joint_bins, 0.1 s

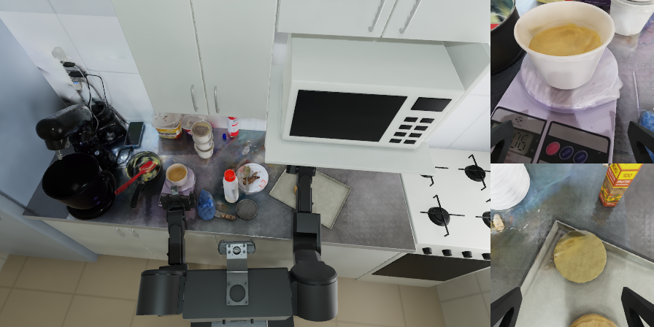R joints -35 8 -2 -70 -6 -4 69, 607 -296 101, 58 -7 -81, -15 -99 -2, 86. L joints 5 -6 5 95 5 2 -40, 488 278 68, 86 10 -49, 11 -99 -1, 99. Camera -117 -19 1274, 54 -1 -84, -3 -100 0

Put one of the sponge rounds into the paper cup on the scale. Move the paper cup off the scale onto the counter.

124 128 128 138 128 129 124 220 128 128 128 128 128 128 128 253
